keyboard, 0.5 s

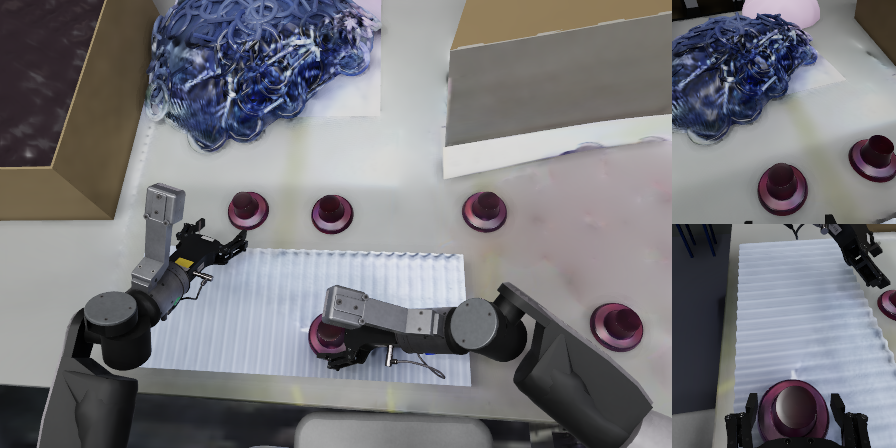R -84 766 169, -77 62 15, 19 0 98, 69. L -270 767 339, 24 61 76, 94 4 -33, 69. Camera 860, -9 91 41, 100 10 0

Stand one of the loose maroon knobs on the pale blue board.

R> d4 r10 s1 e1 L> f8 w14 k1 q2 l1
